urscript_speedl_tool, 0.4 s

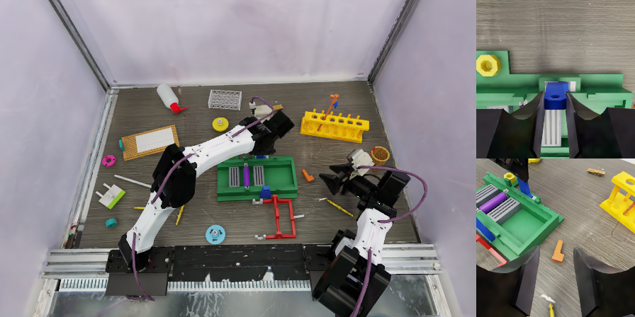R 254 809 411, -64 17 75, 76 -1 65, 41. L 49 855 529, -2 80 60, 100 0 3, 24. Camera 950, -3 87 50, 100 3 0

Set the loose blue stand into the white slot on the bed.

speedl(in_tool([0.000, 0.000, 0.000, 0.00, 0.00, 0.00]), a=5) # right
rq_move(135) # right
speedl(in_tool([-0.001, 0.000, -0.001, 0.00, 0.00, 0.00]), a=5) # left
rq_move(226) # left
